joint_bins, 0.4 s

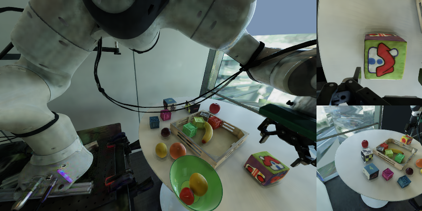R joints -14 49 -14 -68 13 116 -20, 700 -295 118, 0 1 -100, 13 99 1, 88. Camera 226 -364 427, 33 81 -48, 93 -36 2

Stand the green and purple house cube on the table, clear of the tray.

128 128 128 128 128 127 128 255
